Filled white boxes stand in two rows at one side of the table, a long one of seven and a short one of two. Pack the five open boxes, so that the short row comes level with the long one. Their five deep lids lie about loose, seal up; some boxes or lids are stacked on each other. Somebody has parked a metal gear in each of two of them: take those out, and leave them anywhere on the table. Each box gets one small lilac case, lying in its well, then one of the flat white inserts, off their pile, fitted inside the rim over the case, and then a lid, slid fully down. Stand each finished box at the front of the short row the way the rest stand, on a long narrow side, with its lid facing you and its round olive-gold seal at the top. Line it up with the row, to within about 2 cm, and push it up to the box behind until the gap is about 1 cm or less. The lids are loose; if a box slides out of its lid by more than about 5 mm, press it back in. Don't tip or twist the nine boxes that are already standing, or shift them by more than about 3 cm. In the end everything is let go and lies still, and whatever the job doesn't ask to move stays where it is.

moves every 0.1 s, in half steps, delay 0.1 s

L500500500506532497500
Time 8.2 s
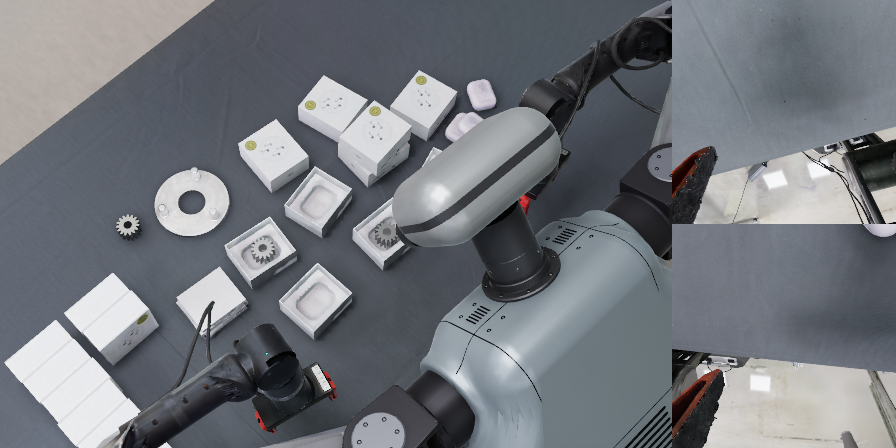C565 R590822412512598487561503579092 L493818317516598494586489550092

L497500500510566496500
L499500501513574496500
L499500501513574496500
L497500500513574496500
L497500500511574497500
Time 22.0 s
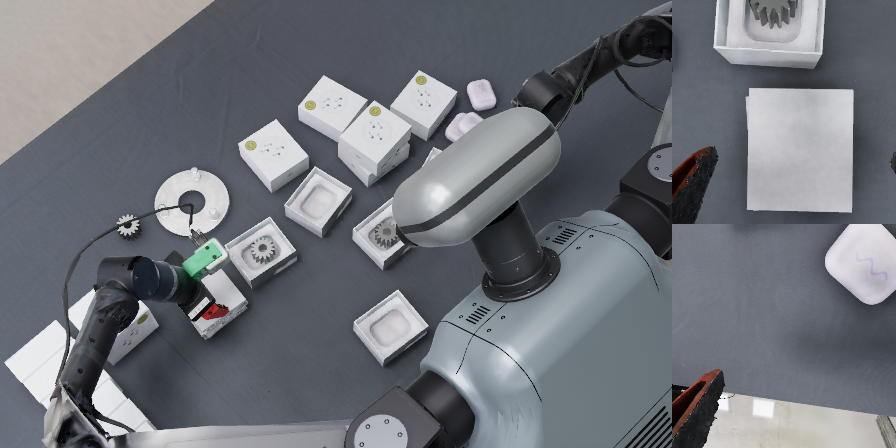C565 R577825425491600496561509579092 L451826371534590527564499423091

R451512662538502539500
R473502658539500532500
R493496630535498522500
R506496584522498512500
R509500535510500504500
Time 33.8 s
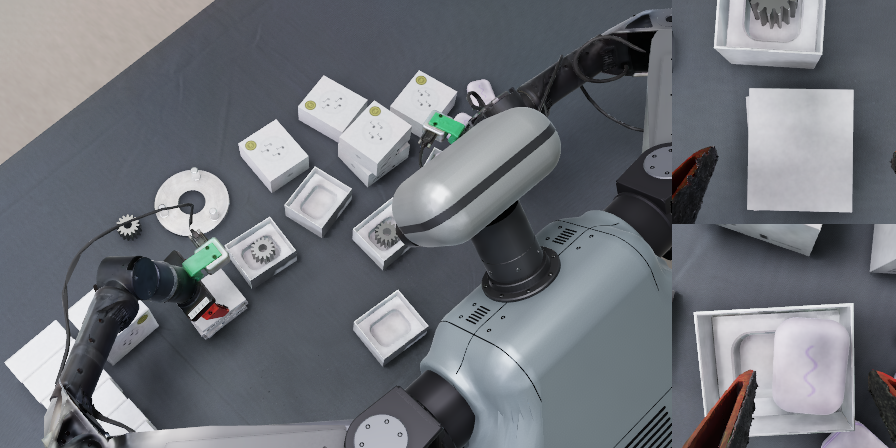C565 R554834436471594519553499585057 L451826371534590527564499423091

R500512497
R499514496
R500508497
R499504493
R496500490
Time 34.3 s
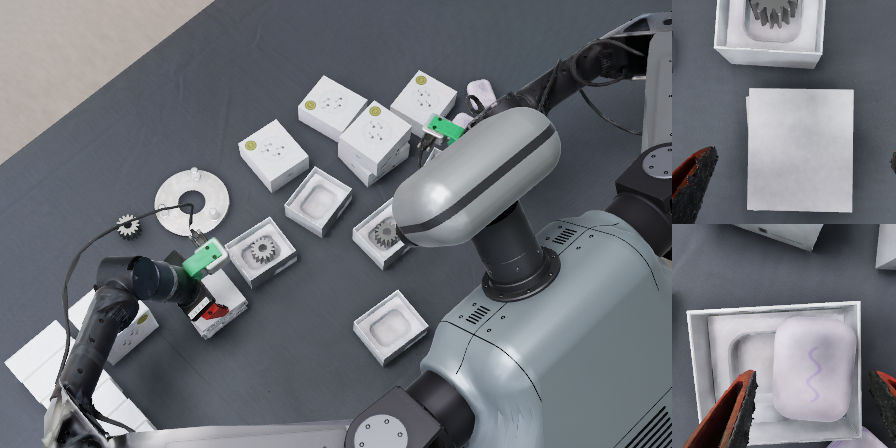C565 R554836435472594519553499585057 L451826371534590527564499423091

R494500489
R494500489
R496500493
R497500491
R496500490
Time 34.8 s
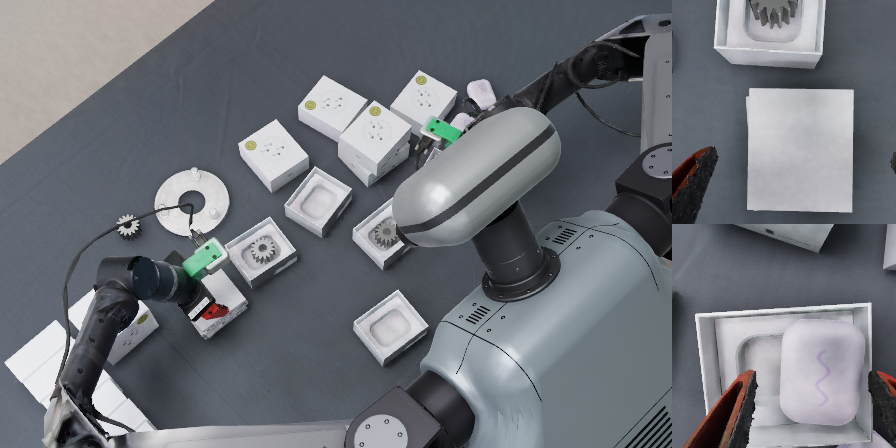C565 R553836434472594519554499584057 L451826371534590527564499423091

R496500490
R496498490
R497498489
R497498489
R496498490
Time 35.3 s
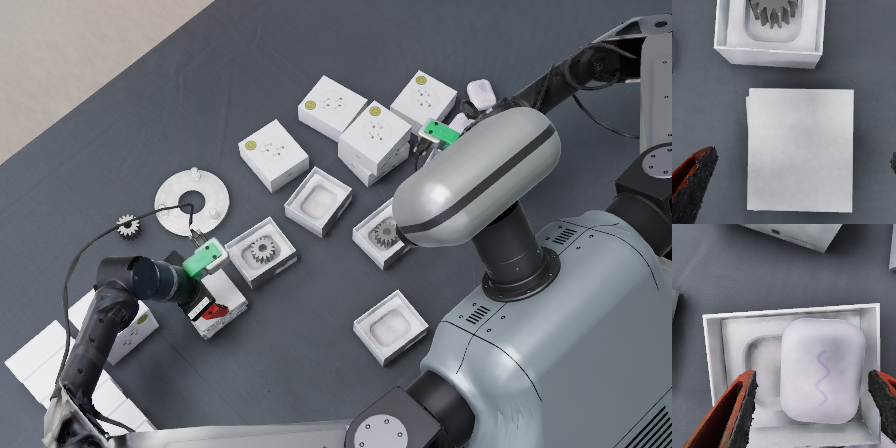C565 R552836433472594519554499584057 L451826371534590527564499423092

R496500490
R497500489
R497500489
R499498490
R497498491
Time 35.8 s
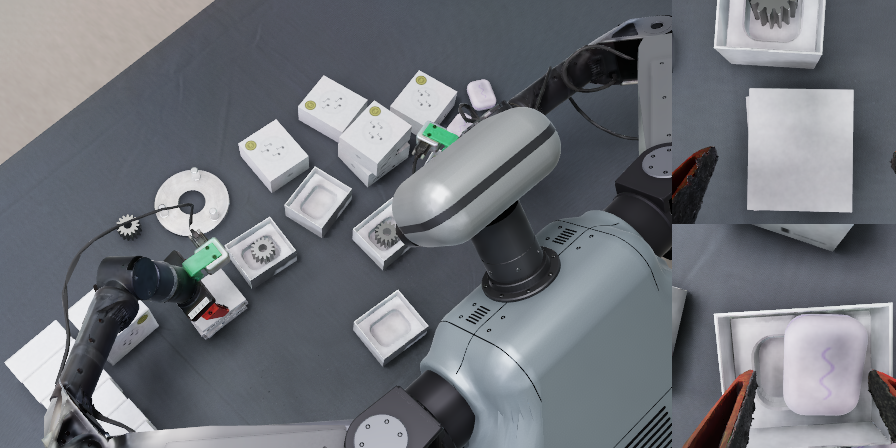C565 R551836432472594519554499584057 L451826371534590527564499423092

R499498493
R499498496
R500498497
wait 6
R500500503497500494500
R500500503493500490500
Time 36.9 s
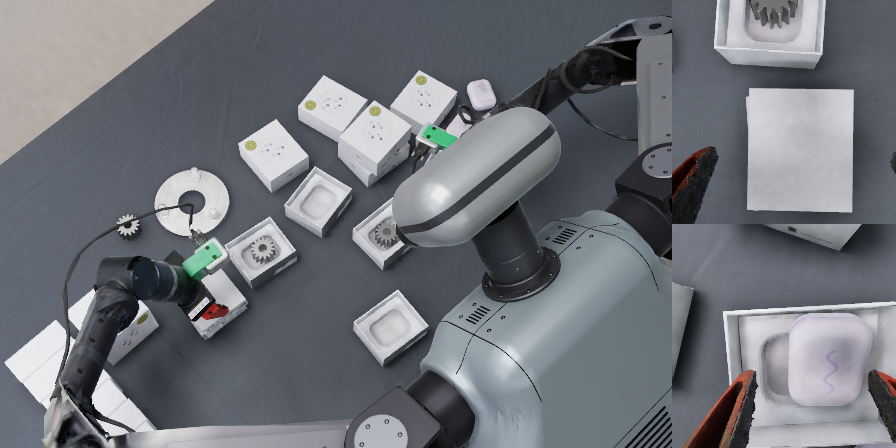C565 R552836430473595517553500585057 L451826371534590527564499423092

R496498507493500490500
R493494513496500493500
R493496513494498491500
R493496510496500493500
R491496511497500494500
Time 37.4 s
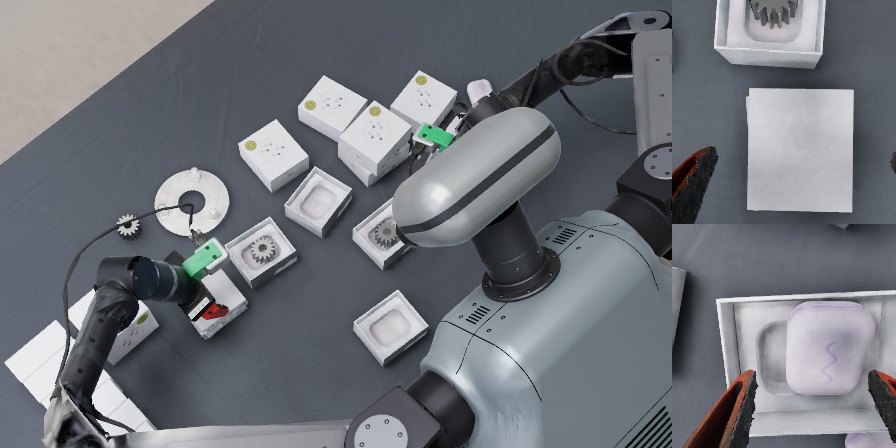C565 R552836431482598512553500585057 L451826371534590527564499423092

R494496508494498491500
R494498511494500489500
R493496513496500490500
R493496510494500491500
R494496508496500493500
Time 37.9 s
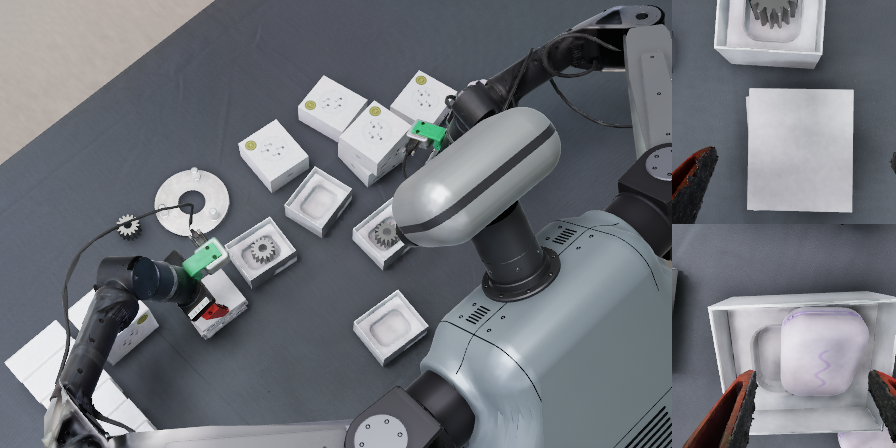C565 R552836432490599506552500585057 L451826371534590527564499423092

R494496508
R494498506
R496498504
R497498506
R497500503
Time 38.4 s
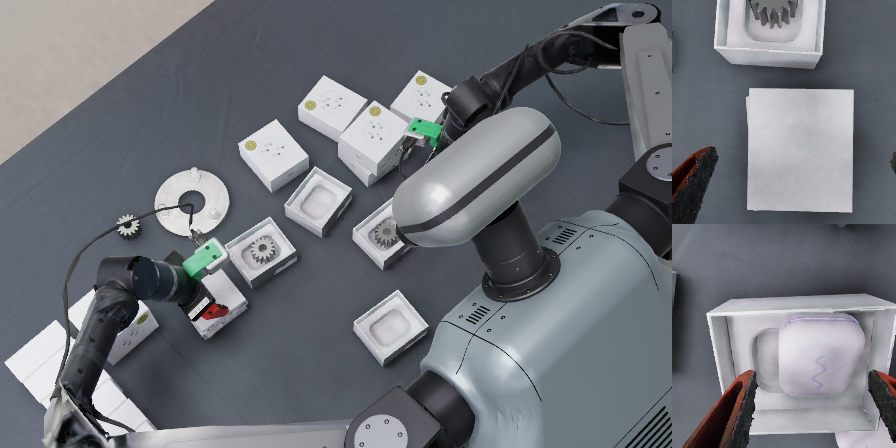C565 R551836433492600505552500585057 L451826371534590527564499423092

hold
hold
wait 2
R497506503496500493500
R493510507492500486500
R484510504492500489500
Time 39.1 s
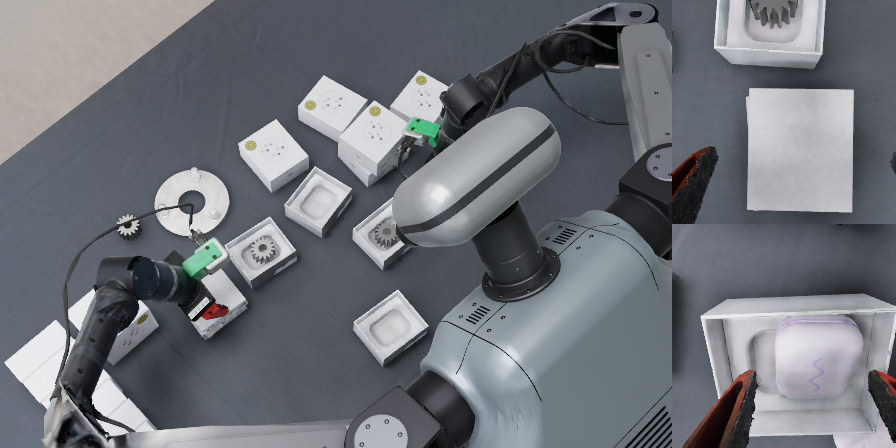C565 R552837434497600502552500585057 L451826371534590527564499423092

R480510494496500493500
R487510493
R490510493497500497500
R494510494
R496510496497500497500
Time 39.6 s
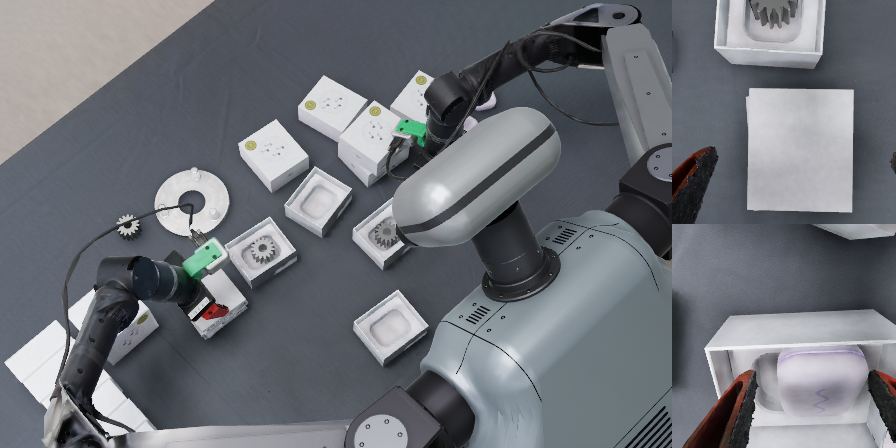C565 R548839434501600500553499585057 L451826371534590527564499423092

R500508494497498497460
R500506494499500499460
R502504493499500499460
R502504493497500500460
R502504493497500500460
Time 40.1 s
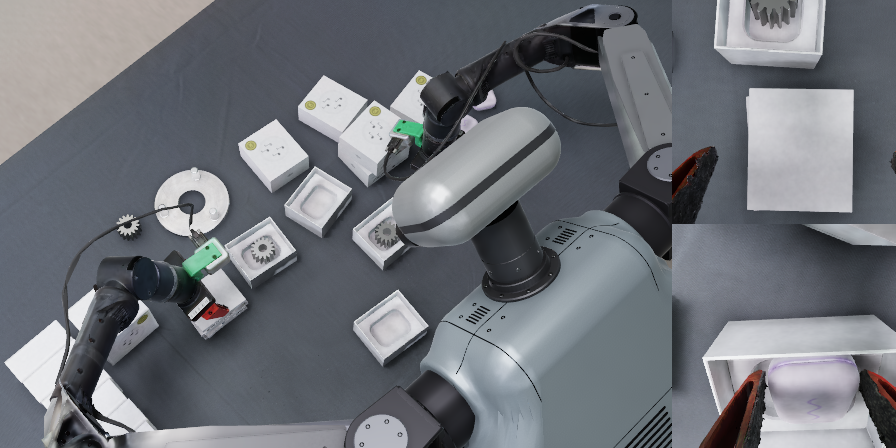C565 R548839434502600500552499585047 L451826371534590527564499423092

R503492494
R504480496
R500470500
R496464504
R496470507
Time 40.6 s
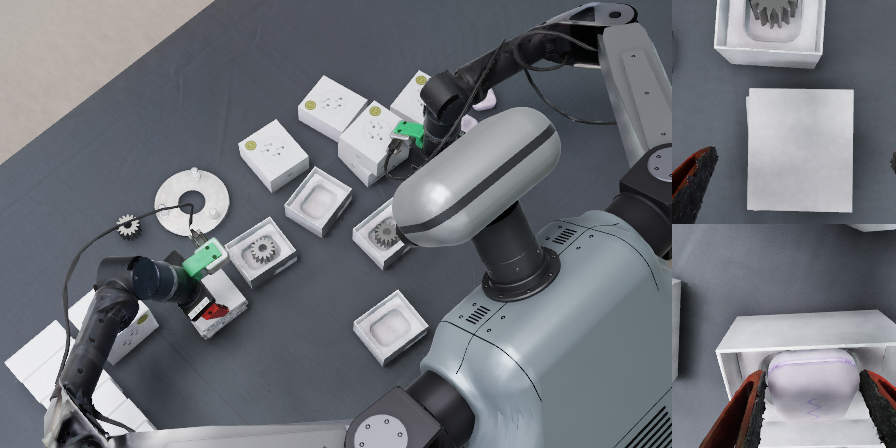C565 R548836432503600498552501585047 L451826371534590527564499423092

R498470507
R500468506
R500464506
R498462507
R497472506
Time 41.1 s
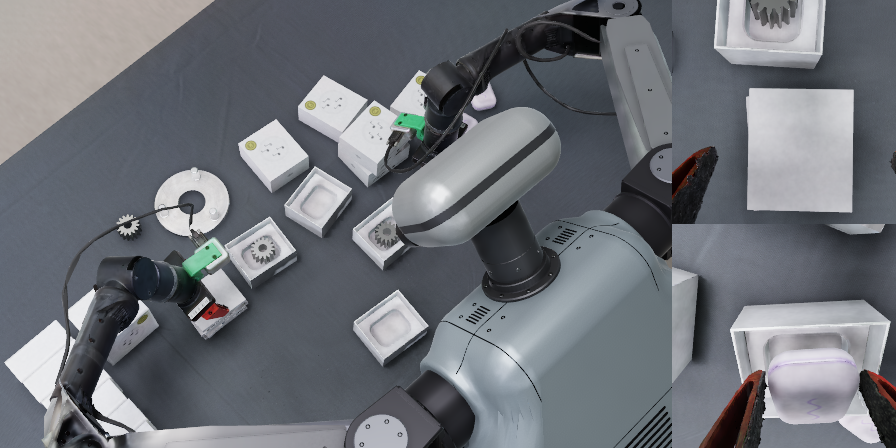C565 R548830432503600498552501585047 L451826371534590527564499423092

R497484506
R499492504
R500494503
R500494503
R500496503
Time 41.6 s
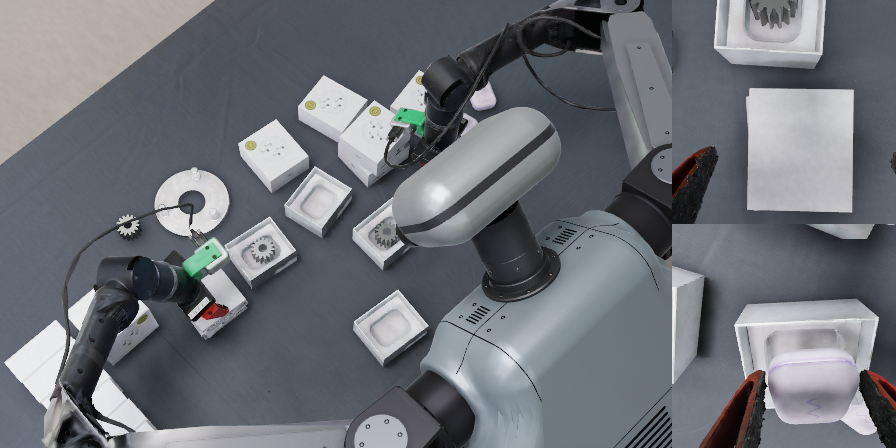C565 R548828433502600498552500585047 L451826371534590527564499423092

hold
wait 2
R501488499
R500476500
R499480501
R499490504501454501490
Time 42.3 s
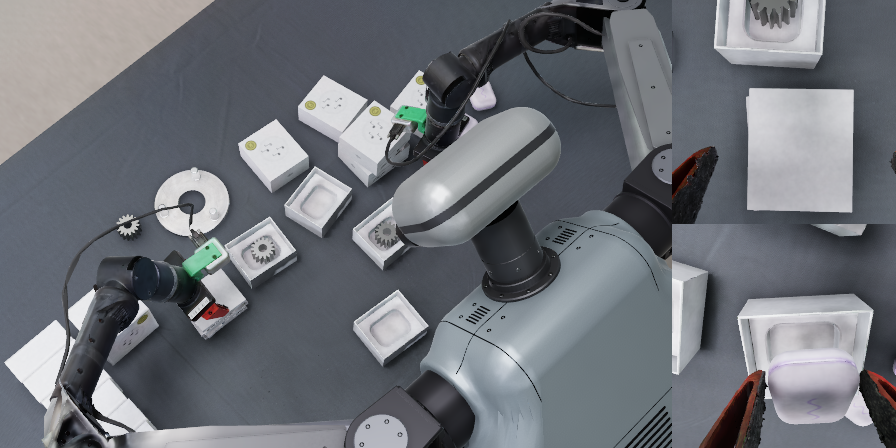C565 R548825433502600498552500585047 L451826371534590527564499423092

R500498500499408501490
R500500500499396501490
R499500501499396501490
R499500501499396501490
R499500499499394501490
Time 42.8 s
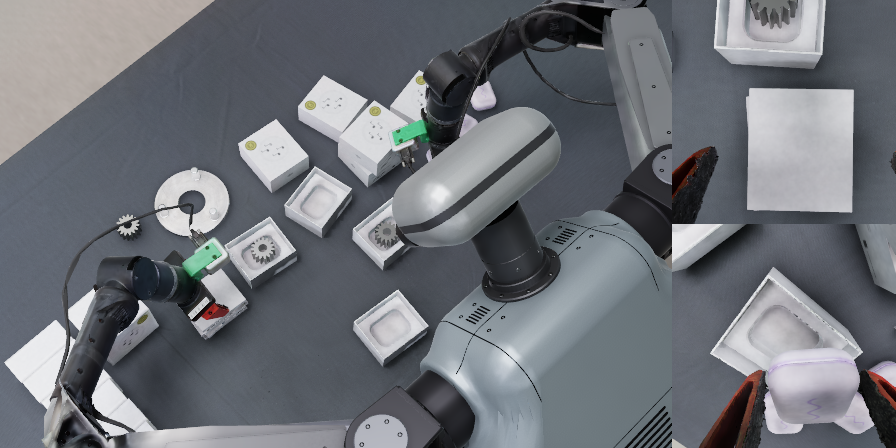C565 R548825433502600499462502593047 L451826371534590527564499423092

R499500499499394501490
R499500499499394501490
R499500501499396501490
R499500501499396501490
R499502501499394501490
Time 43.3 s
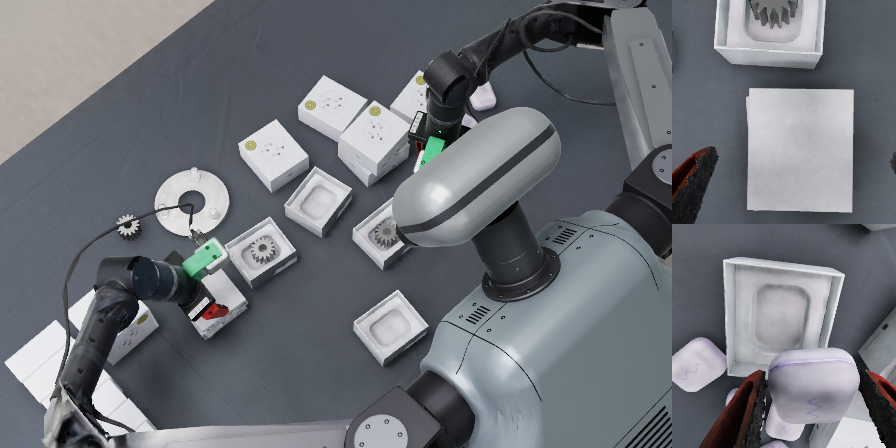C565 R548825433502600499402502518047 L451826371534590527564499423092

R500500500499394501490
R500500500499396501490
R500502500499396501490
R500502500499442501490
R500502500500486500490
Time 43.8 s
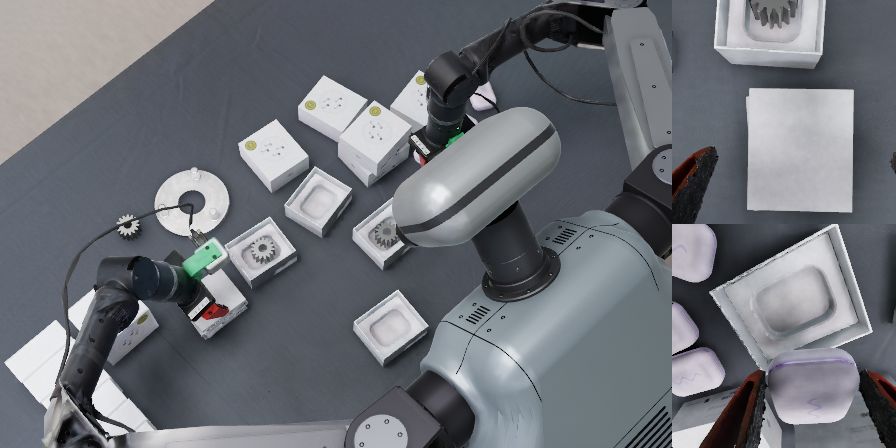C565 R548825432502600499422501438047 L451826371534590527564499423092

hold
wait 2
R499502499499464501490
R499502499499428501490
R500500500500454500490
R500500500500490500490
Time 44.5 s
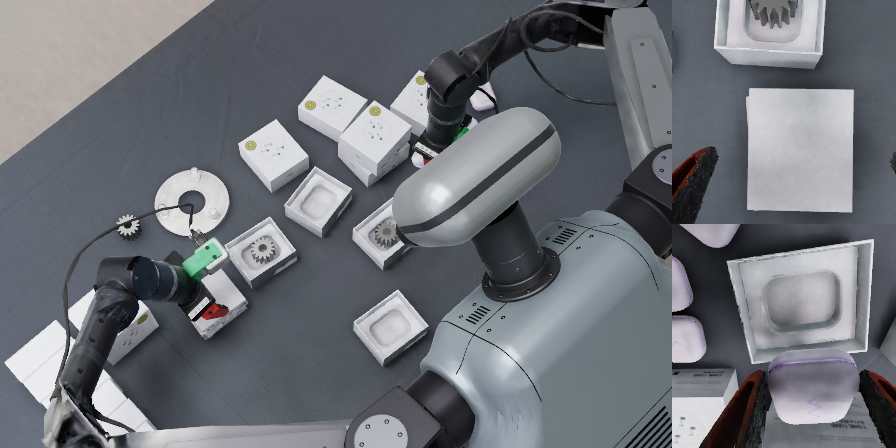C565 R548825432502600499445500417047 L451826371534590527564499423092

hold
hold
R479504462499476504490
R444508373500428514490
R421506293497392525490
R433502291493402524490
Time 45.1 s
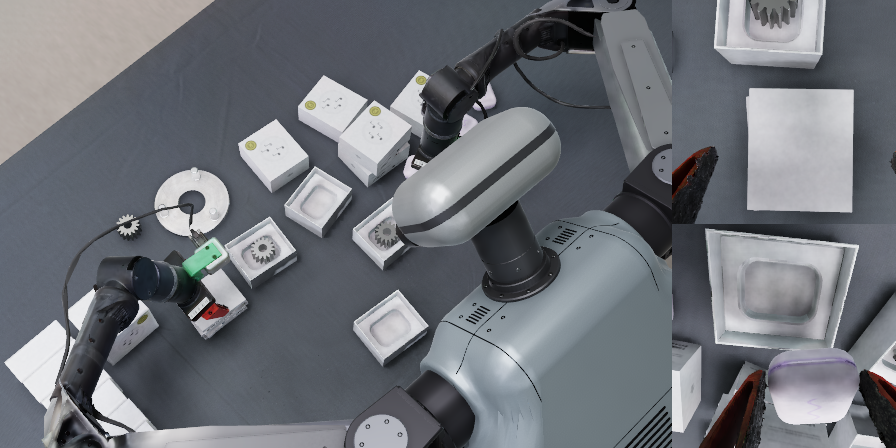C565 R540825416493600500482499402047 L451826371534590527564499423092

R469502379493450513490
R491502459497486503490
R500502494
hold
hold
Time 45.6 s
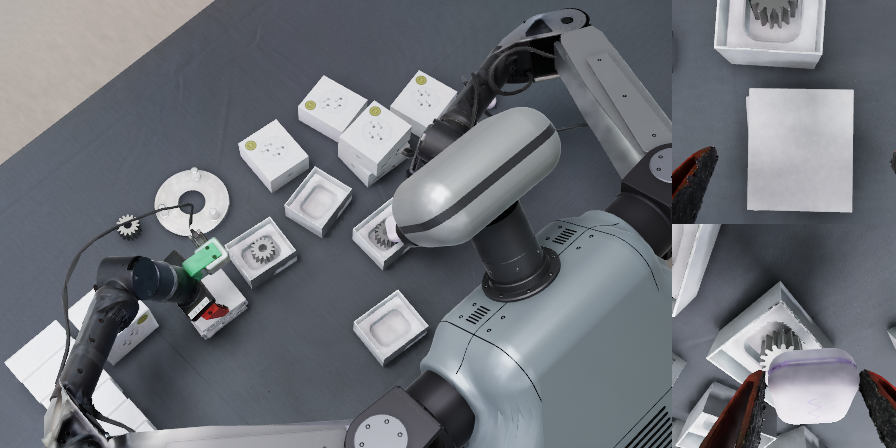C565 R536825400488599495504495400047 L451826371534590527564499423092

hold
R495508480500490503490
R483520428497466511490
R472528357491440523490
R471522302484428532490
R480508296483434534490
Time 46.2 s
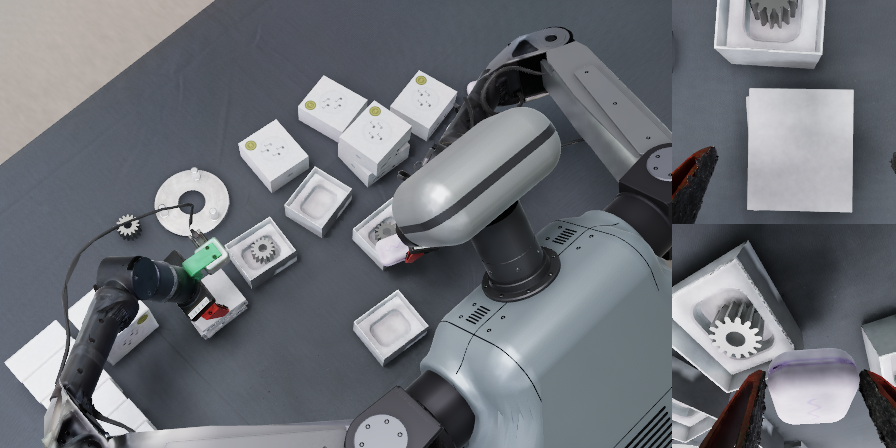C565 R530828382475596489537498407047 L451826371534590527564499423092

R493498344484454524490
R502496417489480508490
R503498469496494501490
R502498493
hold
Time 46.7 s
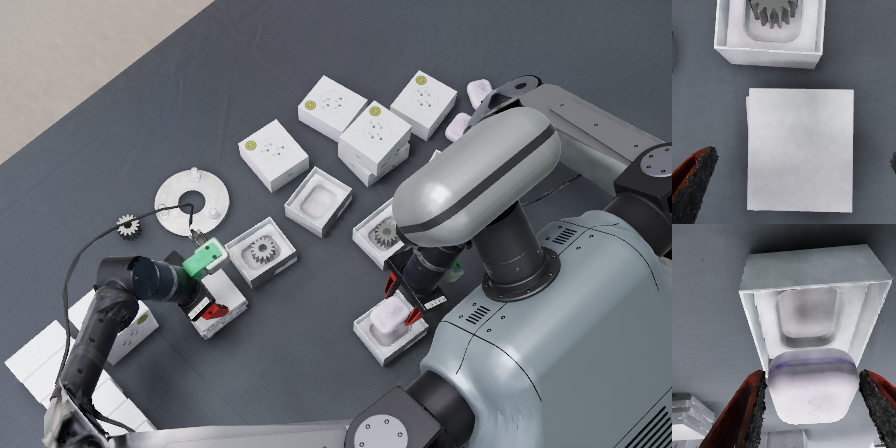C565 R529828363470593477554497416047 L451826371534590527564499423092

hold
hold
R501508496
R504528496
R509536494500502497490
R510526496499504496490
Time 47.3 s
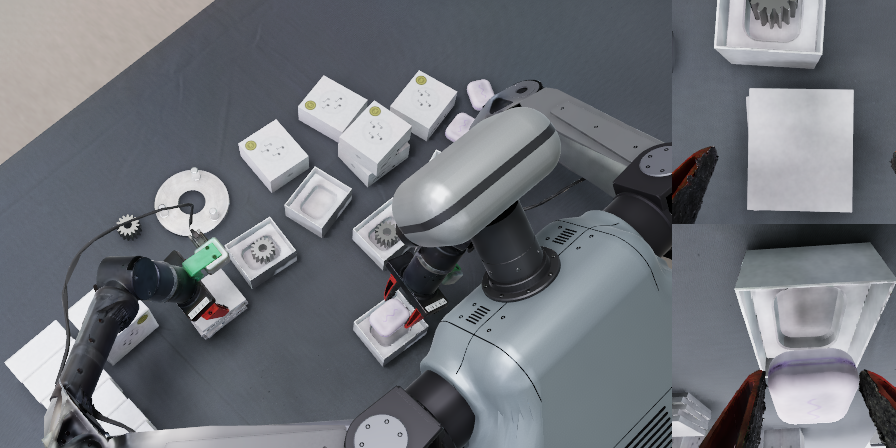C565 R529831361468592477555498417047 L451826371534590527564499423092

R506512500
R503506503
R501504504
R500504503
R500504503
R500502503
hold
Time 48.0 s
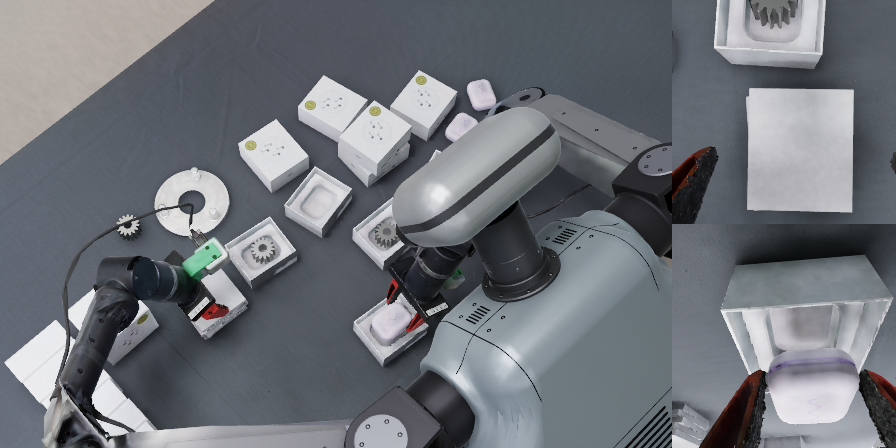C565 R530832361469592477554497416047 L451826371534590527564499423092

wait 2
R500506503
R500512503
R500516503
R501516499
R501516499
R501516499
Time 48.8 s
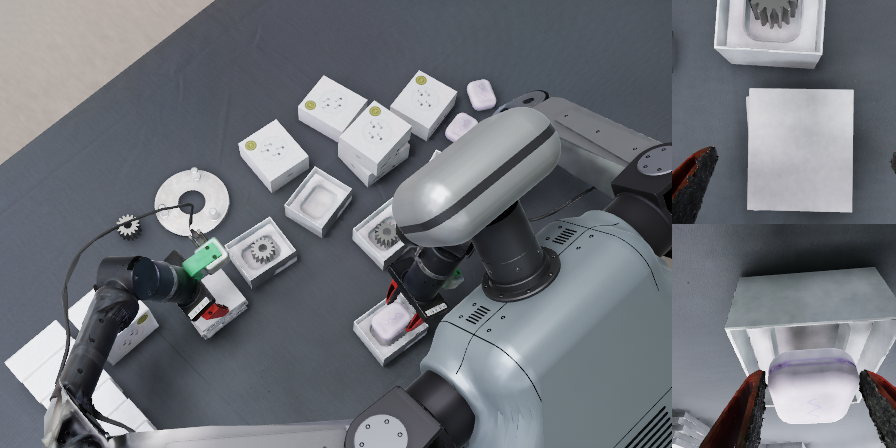C565 R530835362469593477555498416047 L451826371534590527564499423092

R501518499
R500518497
R500518497
R500518497
R501510499499502499514
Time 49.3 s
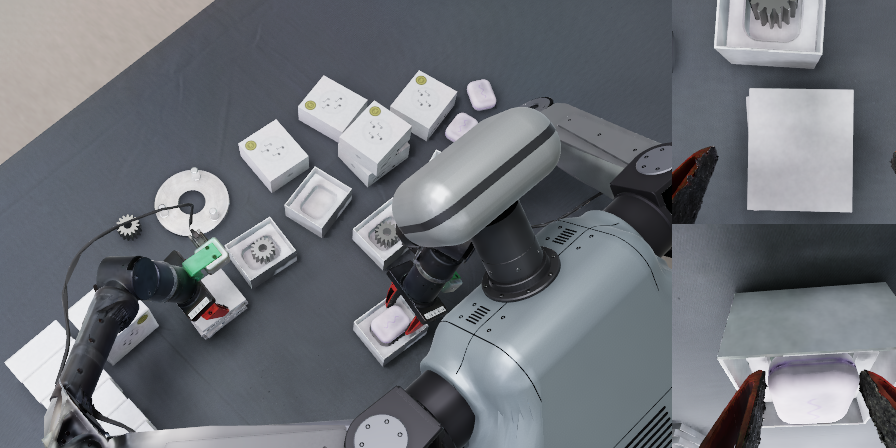C565 R530840362469592477555498416047 L451826371534590527564499423092

R503504497499502499506
hold
hold
hold
hold
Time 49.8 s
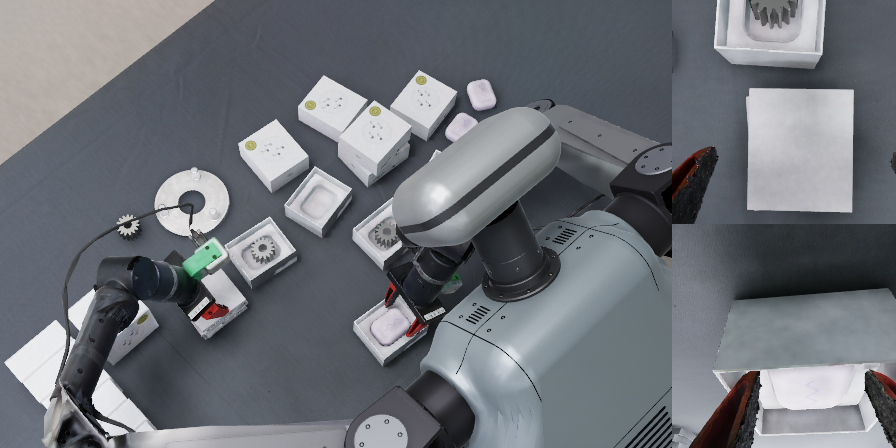C565 R530840362470593477554497416053 L451826371534590527564499423092

R500488497
R500476497
R499468499
R496462501
R494462503
R494462503
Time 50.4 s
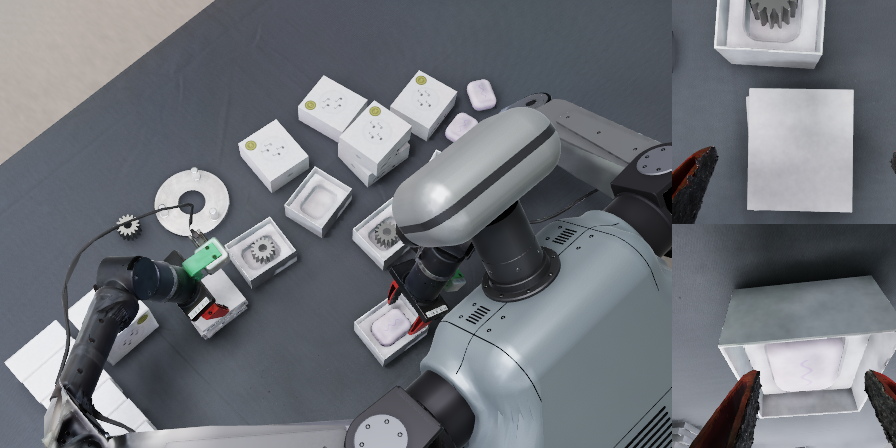C565 R531835362471593477552495415053 L451826371534590527564499423092

R494462503
R493462501
R493464501
R494472503
R496474501503498503540
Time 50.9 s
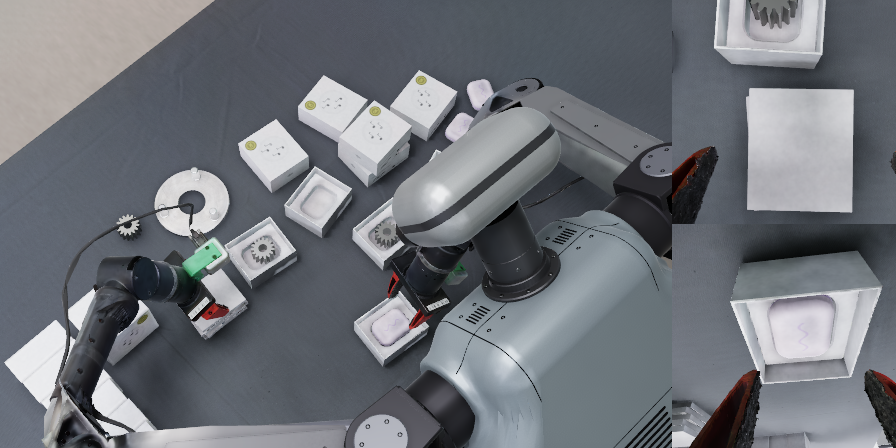C565 R530828362470593477553496415053 L451826371534590527564499423092

R497474503501498501540
R497480500501498501526
R494488503503498503508
R497494497
R499494499
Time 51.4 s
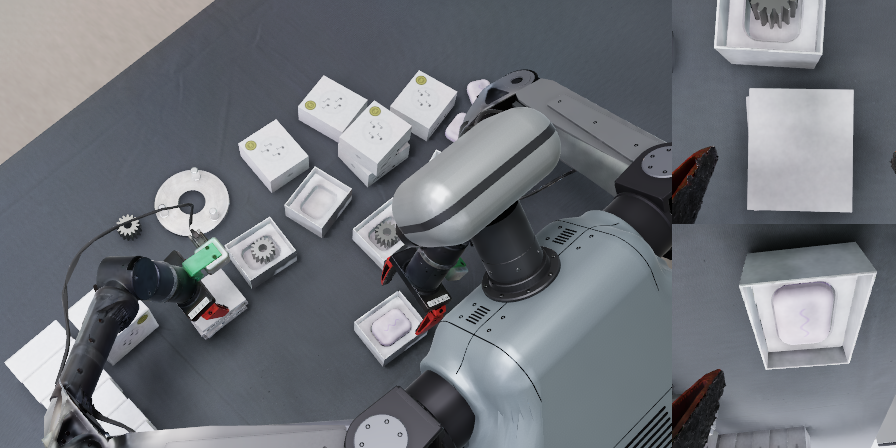C565 R530825362470593478553496415091 L451826371534590527564499423092

R500496500
R499496501
hold
hold
hold
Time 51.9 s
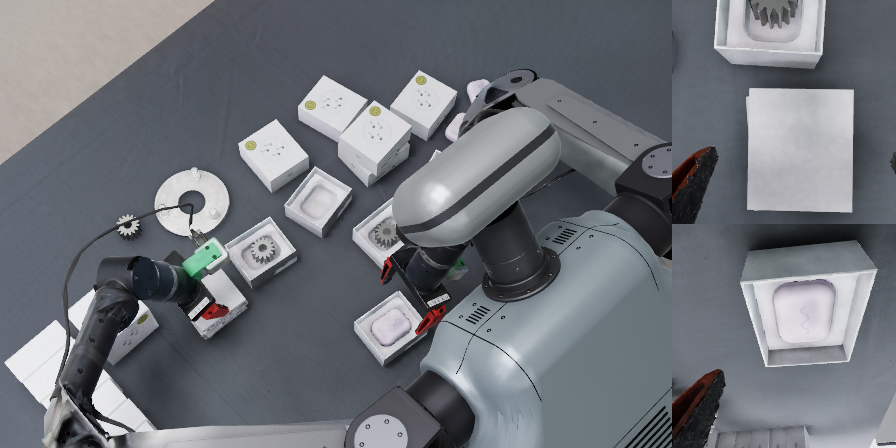C565 R530824362470593478553497415091 L451826371534590527564499423092

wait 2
R500488500
R499476499
R497480500
R497490500
hold
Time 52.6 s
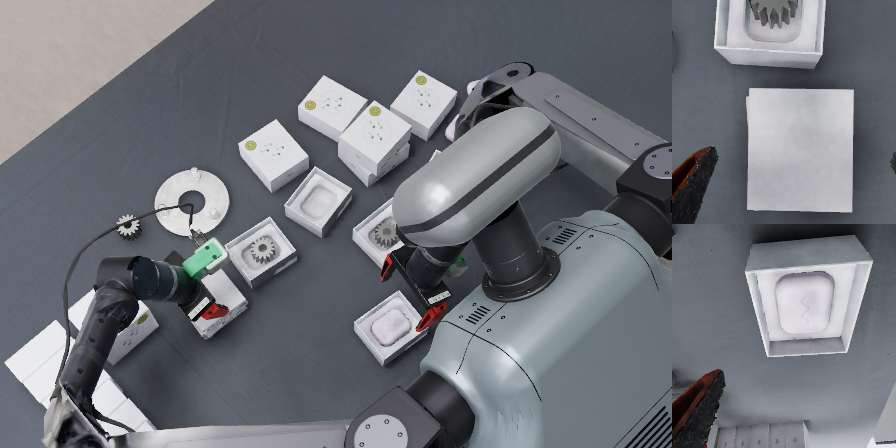C565 R530821363470593478553498416091 L451826371534590527564499423092

hold
hold
hold
R500502503499504499500
R497506511497510494500
R495514524496520487500
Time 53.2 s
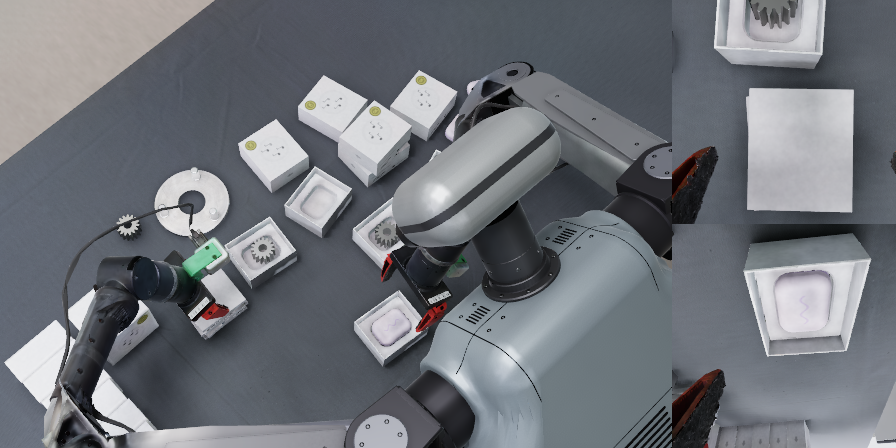C565 R530821362471593477552496415091 L451826371534590527564499423092

R491520542495532483500
R488524559496544479500
R488526573495554474500
R486526580493562473500
R485524590493570470500
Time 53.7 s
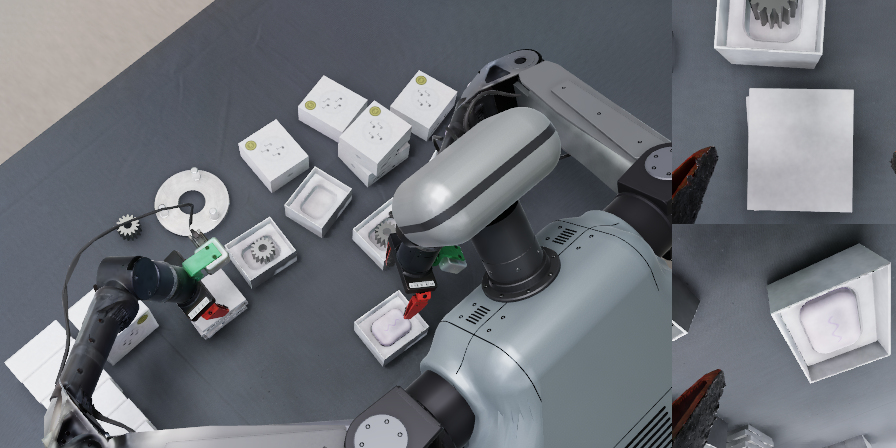C565 R528826373481596480513482402091 L451826371534590527564499423092

R485520599492578469500
R483514606490584470500
R484508613489590472500
R484502616488594473500
R483494620488598476500
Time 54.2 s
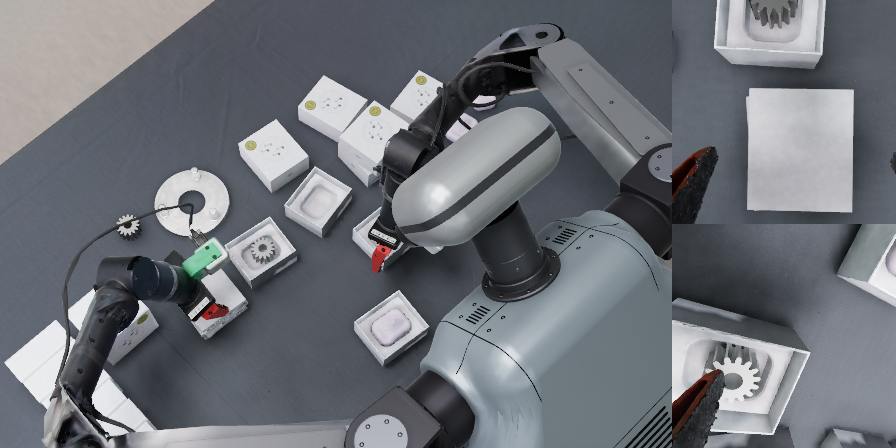C565 R525830395493597477439478424091 L451826371534590527564499423092

R483486620488598476500
R483480620486596480500
R482474619485596484500
R486470617483592486500
R487466613485586487500
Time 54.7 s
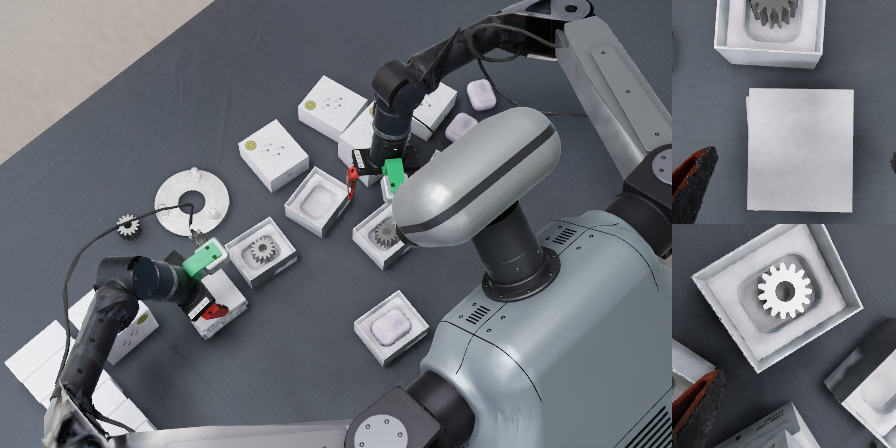C565 R521825420489595469401488498091 L451826371534590527564499423092

R489464606485580490500
R490464596486570494500
R493468588487560496500
R496472573489550497500
R498478555493538498500
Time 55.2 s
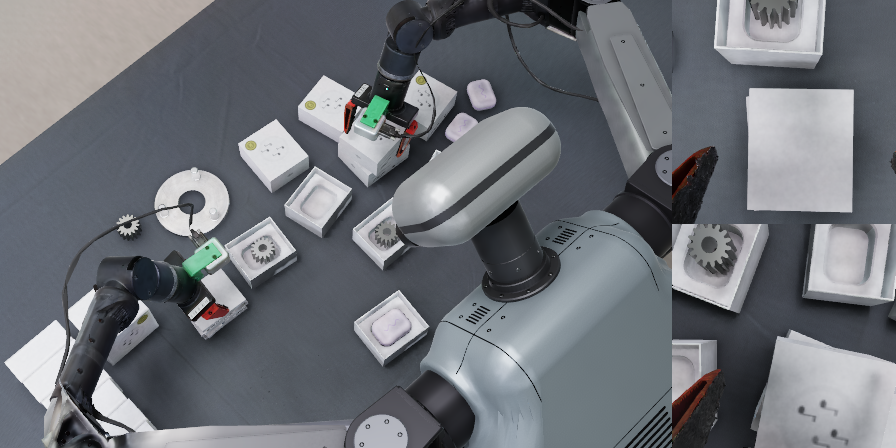C565 R518817439477591466415499553091 L451826371534590527564499423092

R500486537496522499500
R500494520499510501500
R500498511
R501500507
R503500506
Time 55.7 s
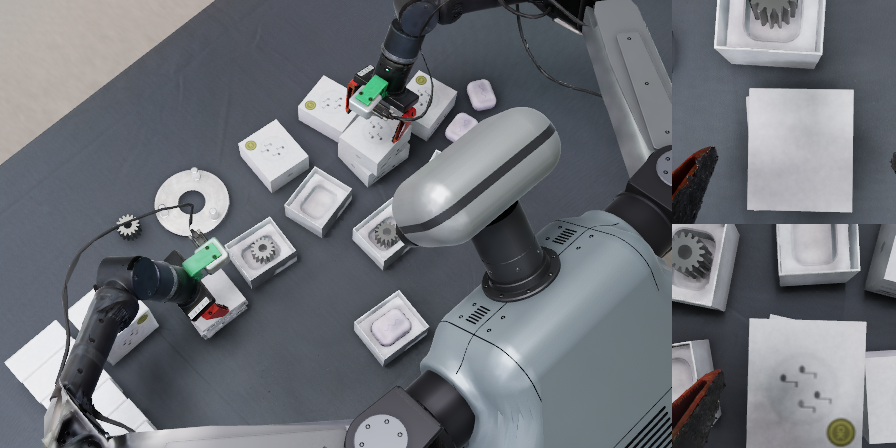C565 R518815443474591466421500561091 L451826371534590527564499423092

R503500506
R501500504
hold
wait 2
L500522500
L499560499
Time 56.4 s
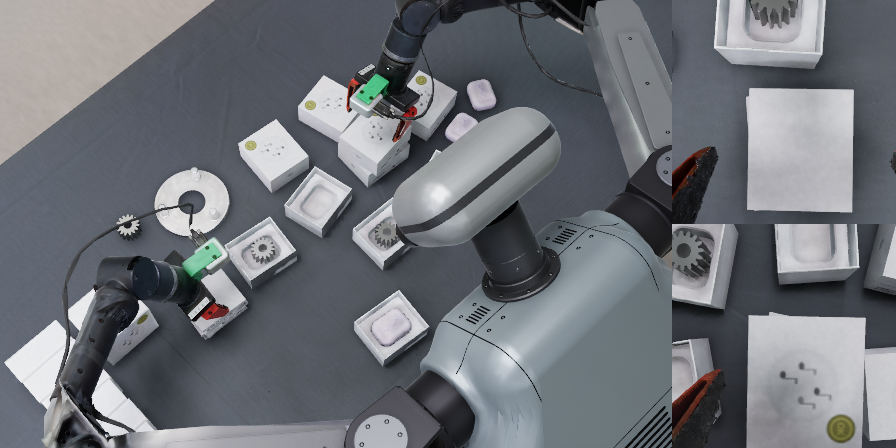C565 R518815444474591467421500562091 L451827371534590527564500423092

L500574497
L507544499
L504510504
L498498507
L500500506
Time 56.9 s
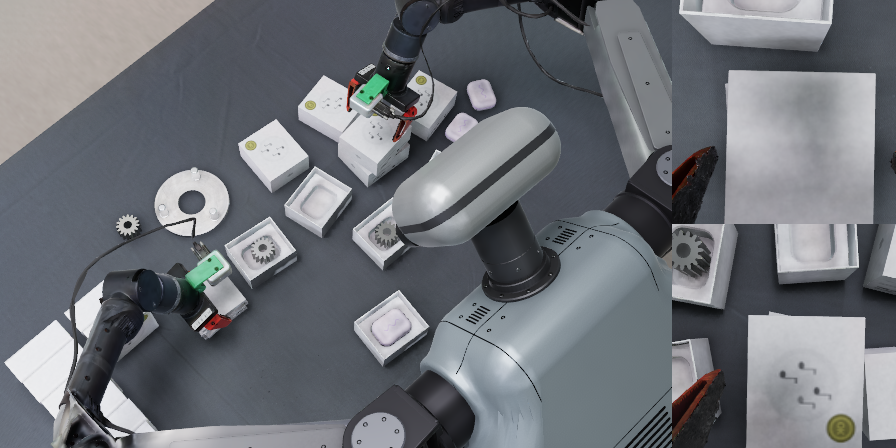C565 R518815444474591467421500562091 L451836370534590527564498423092

L501500504
L501498504
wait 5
L500500500500500500460
L500500500500500500460
L500500500500500500460
L500500500500500500460
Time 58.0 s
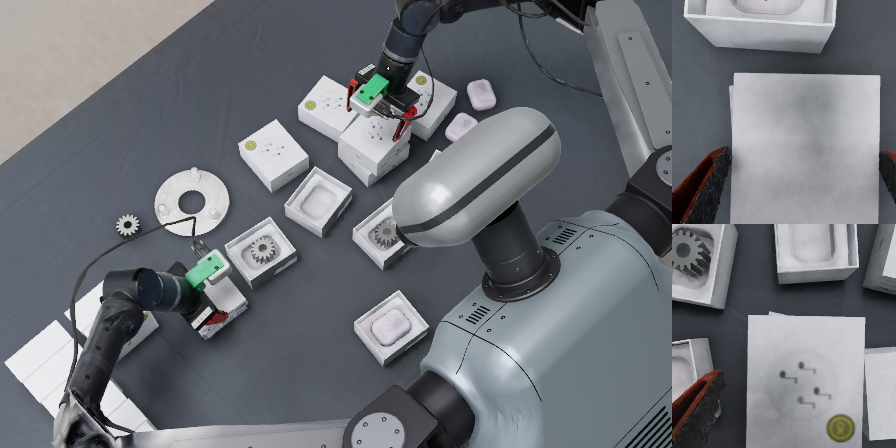C565 R518815444474591467421500562091 L451836370534590527564499423076

L500500500500500500460
L500500500500500500460
L500488500
L500476500
L500472500
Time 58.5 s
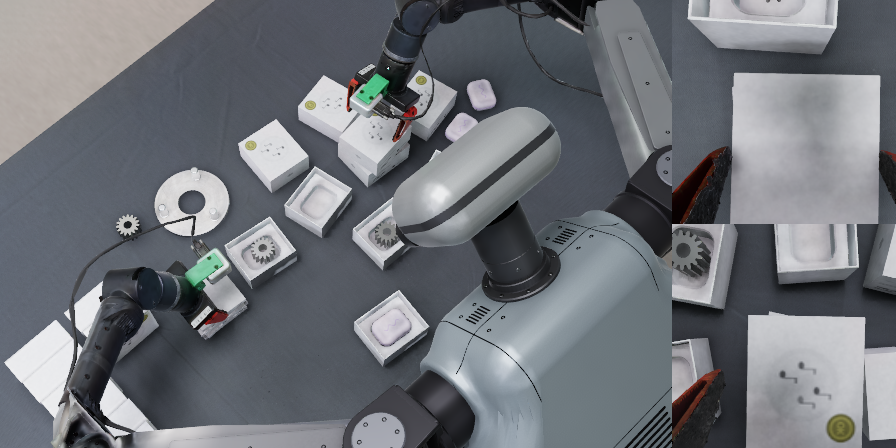C565 R518815444474591467421500562091 L451834372533590528563500423076

L500474494
L500474492
L499470493
L500468494
L502470493
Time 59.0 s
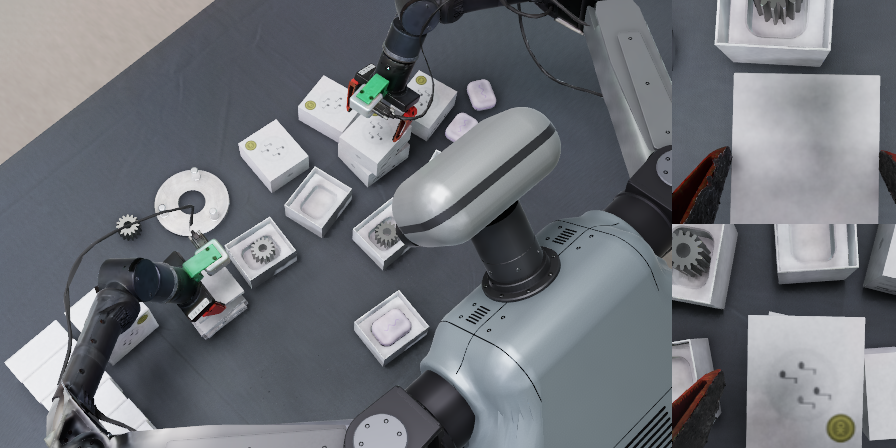C565 R518815444474591467421500562091 L451827372533590528563501423076

L500470492
L500474492
L499486493
L502496493
L502500493
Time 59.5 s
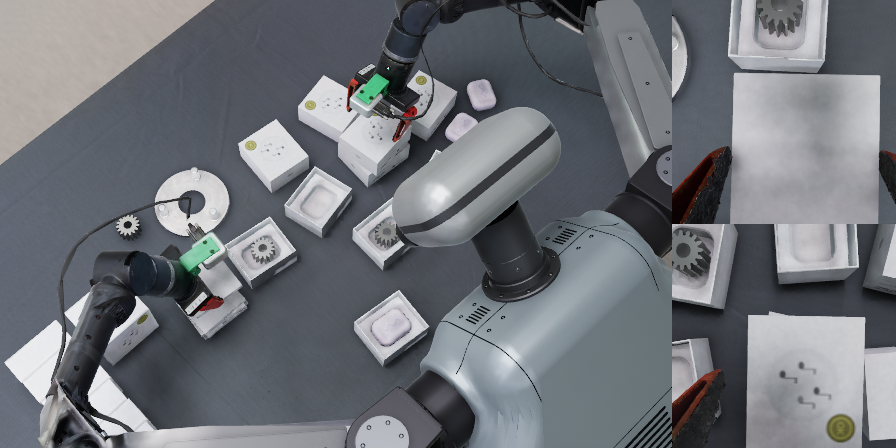C565 R518815444474591467421500562091 L451822372533590528563501423076

L502500493
L502500493
L502500493
L500500494
hold
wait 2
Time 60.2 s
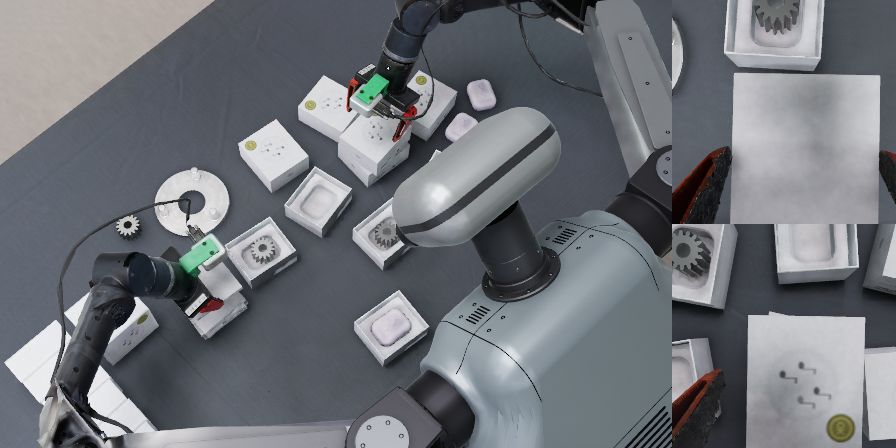C565 R518815444474591467421500562091 L451822371533590527564500423076

hold
L508504500
L524510499494502500490
L548516498492504500490
L575524497487506501490
L602528496486510500490
L616528493487512501490
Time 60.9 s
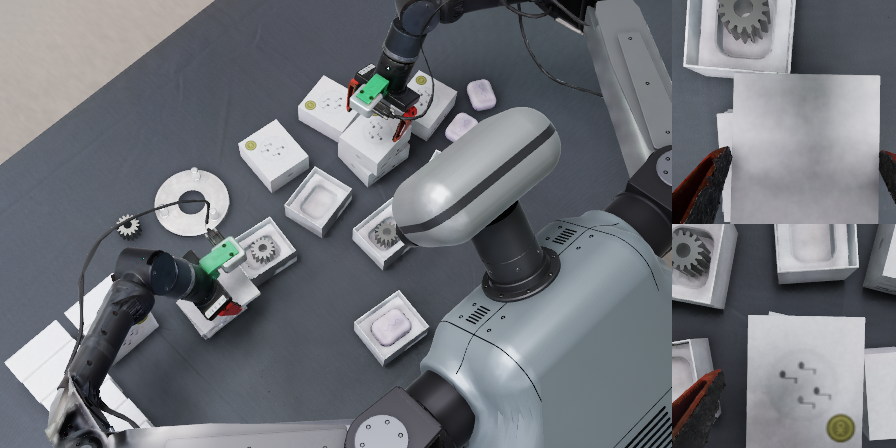C565 R518815444474591467421500562091 L463826369534592519563492423076

L625526487489512503490
L629522483490512504490
L630514482493510504490
L632508480496508504490
L628502479500508503490
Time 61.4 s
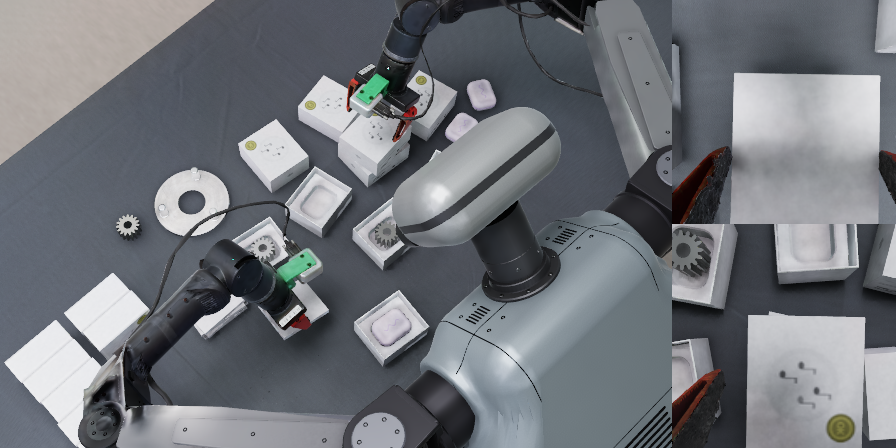C565 R518815444474591467421500562091 L492831364530595508561487422076

L622494479503506500490
L611488479506504497490
L599484481509502497490
L585482481509500497490
L571482484507500496490
